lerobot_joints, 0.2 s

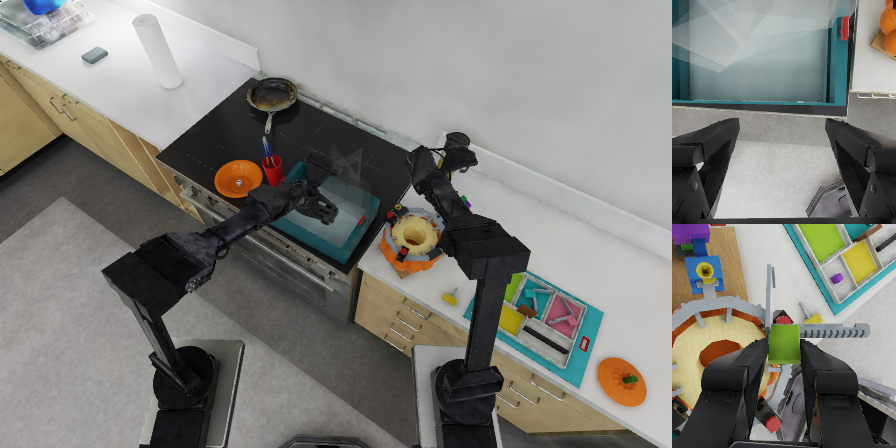R joints 11 29 -11 -28 87 81, 432 -301 266, -14 -51 -85, -87 -35 35, 24. L joints -34 12 11 9 38 -10, 422 48 274, 43 -17 -89, -46 -89 -5, 70. Camera -99 -23 1082, 51 2 -86, 5 -100 1
{"right_j1.pos": 11.3, "right_j2.pos": 28.7, "right_j3.pos": -10.6, "right_j4.pos": -28.3, "right_j5.pos": 87.2, "right_j6.pos": 81.0, "right_grip.pos": 31, "left_j1.pos": -34.4, "left_j2.pos": 12.2, "left_j3.pos": 11.3, "left_j4.pos": 9.4, "left_j5.pos": 37.9, "left_j6.pos": -10.1, "left_grip.pos": 89}

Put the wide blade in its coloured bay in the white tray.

{"right_j1.pos": 11.8, "right_j2.pos": 26.7, "right_j3.pos": -5.2, "right_j4.pos": -33.3, "right_j5.pos": 84.4, "right_j6.pos": 85.4, "right_grip.pos": 0, "left_j1.pos": -30.1, "left_j2.pos": 8.6, "left_j3.pos": 12.4, "left_j4.pos": 5.4, "left_j5.pos": 38.6, "left_j6.pos": -6.2, "left_grip.pos": 100}
